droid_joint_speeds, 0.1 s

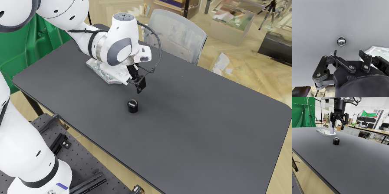R joints 1 7 3 -144 -2 152 5, 467 34 116, 0 -2 -100, 0 100 -2, 88. Camera 27 -434 828, 48 42 -77, 66 -76 0

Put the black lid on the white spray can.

[-0.05, 0.14, -0.01, -0.06, 0.00, 0.20, -0.06, 0.00]
